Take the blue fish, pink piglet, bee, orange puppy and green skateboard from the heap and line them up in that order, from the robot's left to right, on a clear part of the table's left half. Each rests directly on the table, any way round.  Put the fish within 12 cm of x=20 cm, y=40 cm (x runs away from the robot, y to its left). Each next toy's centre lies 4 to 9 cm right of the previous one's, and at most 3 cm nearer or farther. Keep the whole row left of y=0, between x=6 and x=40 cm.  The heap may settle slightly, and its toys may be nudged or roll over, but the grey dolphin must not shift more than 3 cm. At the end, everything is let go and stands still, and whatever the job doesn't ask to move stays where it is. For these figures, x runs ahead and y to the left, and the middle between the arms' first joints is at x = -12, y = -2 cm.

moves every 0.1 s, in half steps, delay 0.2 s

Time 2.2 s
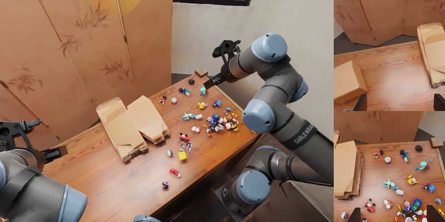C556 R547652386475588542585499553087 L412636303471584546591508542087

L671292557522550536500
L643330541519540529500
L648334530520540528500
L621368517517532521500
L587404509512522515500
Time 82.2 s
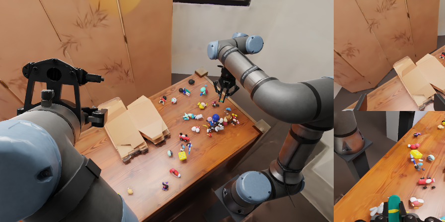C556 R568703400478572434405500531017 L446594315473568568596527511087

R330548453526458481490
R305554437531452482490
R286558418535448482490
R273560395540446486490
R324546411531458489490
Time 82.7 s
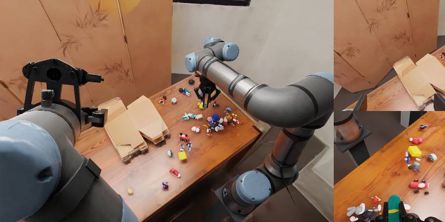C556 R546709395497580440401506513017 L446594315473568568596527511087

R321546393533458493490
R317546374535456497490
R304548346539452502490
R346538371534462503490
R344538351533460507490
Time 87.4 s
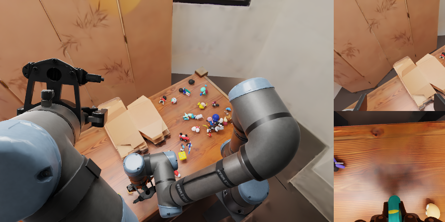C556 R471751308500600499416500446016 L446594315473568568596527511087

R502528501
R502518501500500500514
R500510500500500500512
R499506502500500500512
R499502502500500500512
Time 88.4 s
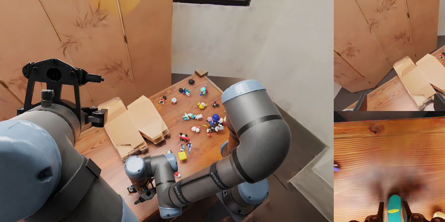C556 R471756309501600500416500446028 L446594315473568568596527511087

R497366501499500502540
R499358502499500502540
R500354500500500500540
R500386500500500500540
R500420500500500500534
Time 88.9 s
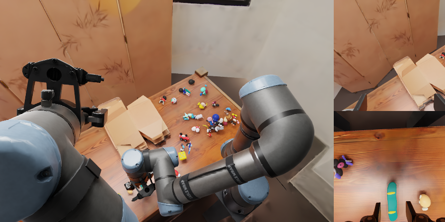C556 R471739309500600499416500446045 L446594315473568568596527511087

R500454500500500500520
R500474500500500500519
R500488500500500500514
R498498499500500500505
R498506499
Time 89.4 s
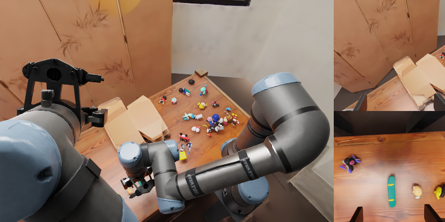C556 R471727309501600499416500446085 L446594315473568568596527511087

R498508499
R500510500
R500508500
R502508501
R502504501
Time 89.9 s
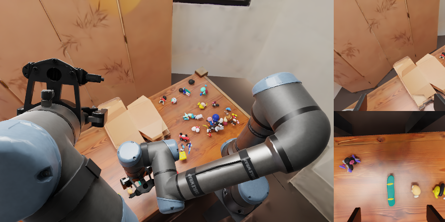C556 R471726308500600499416500446087 L446594315473568568596527511087

hold
hold
hold
hold
hold
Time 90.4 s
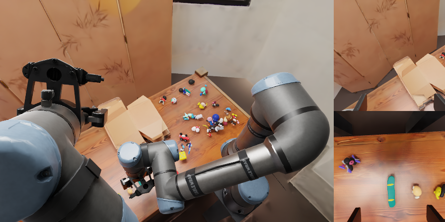C556 R471727309501600499416500446087 L446594315473568568596527511087

hold
hold
hold
hold
hold
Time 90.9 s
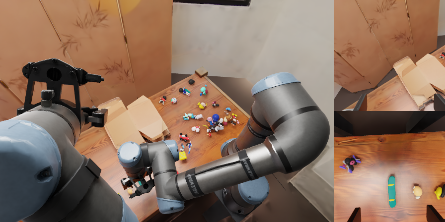C556 R471727309501600499416500446087 L446594315473568568596527511087

hold
hold
hold
hold
hold
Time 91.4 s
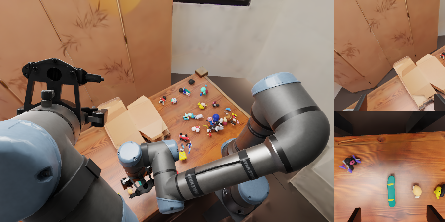C556 R471727309501600499416500446087 L446594315473568568596527511087

done
